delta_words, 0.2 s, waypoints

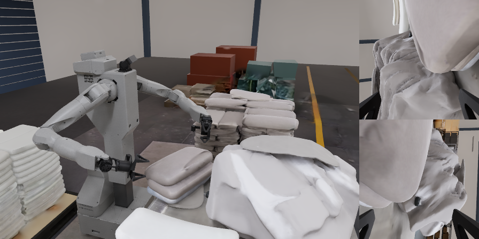R -183 746 1274, 93 27 24, 27 -96 3, 89. L 175 742 1692, -12 24 -96, -1 97 24, 89. Head 14 56. Camera 955, 0 34 94, 100 0 0

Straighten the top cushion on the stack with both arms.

R near 4 tipaway 0 open 1 L right 10 down 6 away 8 tipaway 1 ccw 1 tipright 1 open 1
